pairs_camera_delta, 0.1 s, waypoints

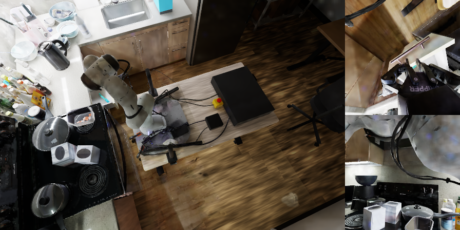R -554 -264 1532, -25 40 88, -25 85 -46, 31. Camera 1254, 0 -38 -93

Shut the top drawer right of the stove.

position x=+47 y=+11 z=-4 rotation rx=-1.9 ry=-4.9 rz=-6.2 grip=-1
